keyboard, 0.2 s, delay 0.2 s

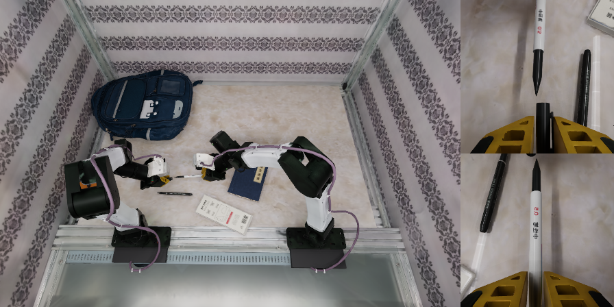R -99 901 421, -67 74 -4, -8 -2 100, 9. L -244 900 403, 69 72 9, 11 1 -99, 11. Camera 954, 0 87 49, 100 0 0

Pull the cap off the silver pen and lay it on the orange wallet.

R> d2 w1 x9 L> a1 w1 x11
